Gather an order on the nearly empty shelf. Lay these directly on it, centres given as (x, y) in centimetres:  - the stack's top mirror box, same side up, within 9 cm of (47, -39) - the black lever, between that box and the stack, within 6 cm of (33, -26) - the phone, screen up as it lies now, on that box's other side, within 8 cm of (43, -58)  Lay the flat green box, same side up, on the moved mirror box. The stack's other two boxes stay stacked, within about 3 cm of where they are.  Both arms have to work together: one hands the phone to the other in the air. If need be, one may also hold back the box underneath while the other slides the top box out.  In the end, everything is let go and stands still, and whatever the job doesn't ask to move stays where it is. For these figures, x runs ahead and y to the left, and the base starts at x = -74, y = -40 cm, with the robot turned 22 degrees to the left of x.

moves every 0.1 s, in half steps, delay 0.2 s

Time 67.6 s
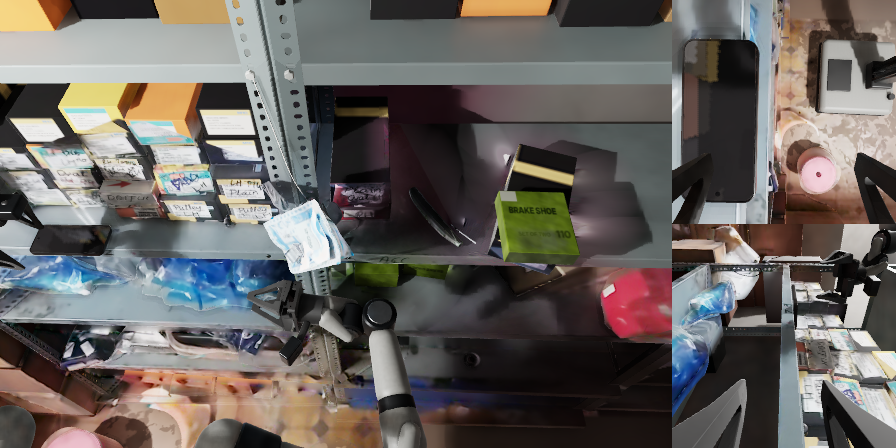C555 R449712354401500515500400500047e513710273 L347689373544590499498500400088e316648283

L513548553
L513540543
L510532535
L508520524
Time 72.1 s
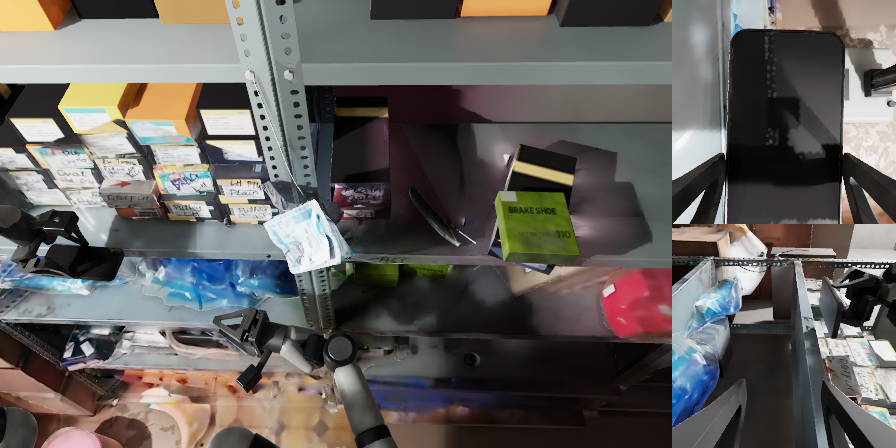C555 R431723347403500524500400499047e510724263 L364699371545589495492499400073e320646286

R488512499e486526495 L538488473506506500490
Re490516499 L546504469504506500490
L552510461502508500490
L550518471504508500490
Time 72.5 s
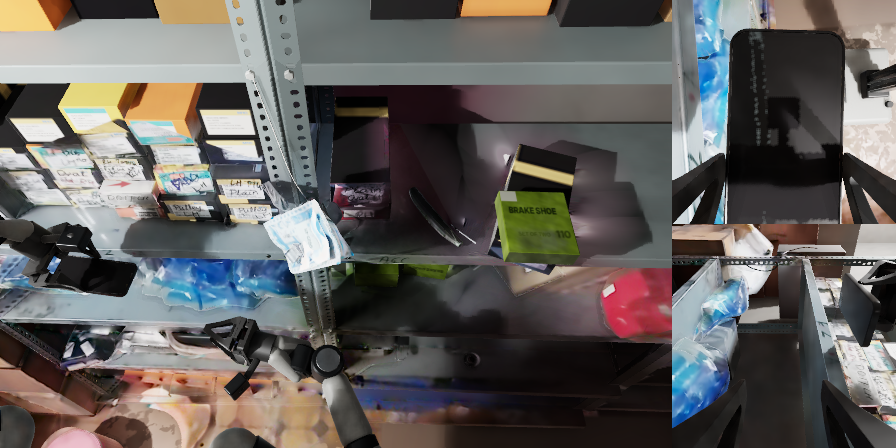C555 R424730346404500526500400500047e507731261 L374701362545589494488499401073e320644281

L549528479504506500490
L545534481502506502490
L537548482500506502490
L533552490e502514526
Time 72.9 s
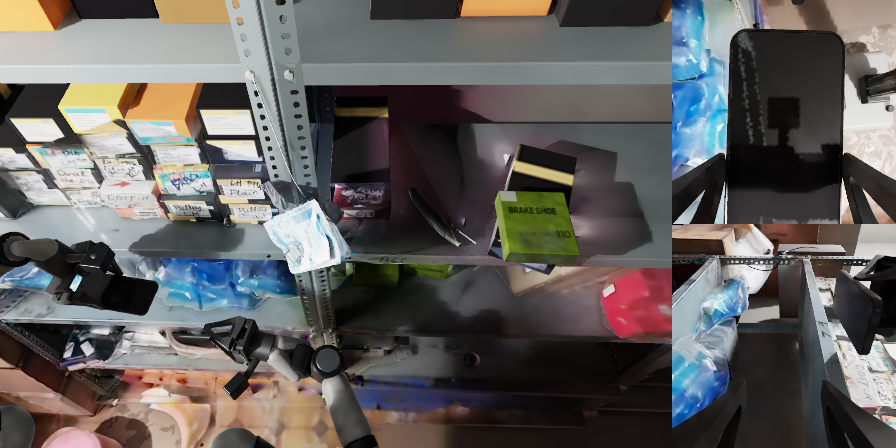C555 R424730346404501526499400500047e506732261 L384707357545589492483500401073e320644282

L534552492502506502490e502516530
Re492514499 L526536492
Re492514499 L520530497
L522524499502504502490
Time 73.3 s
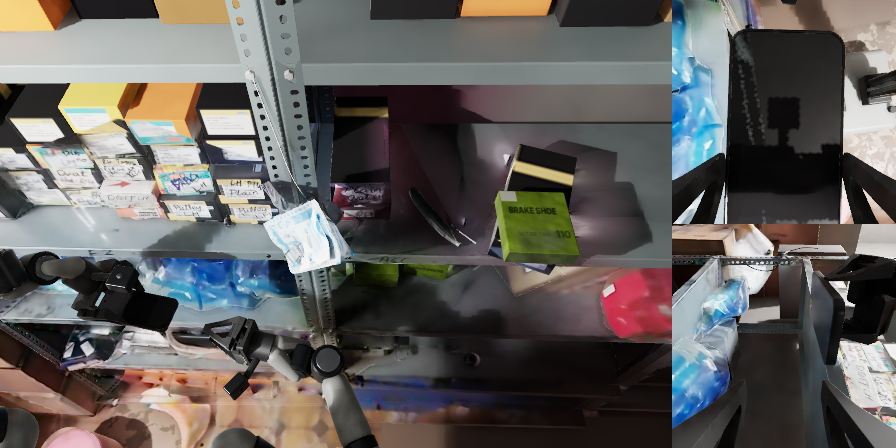C555 R424730346403501526499400500047e506732261 L390719354545589491480500402073e320646287

L522524497
L518518497
L516512497e501510510
L514506499e499510508
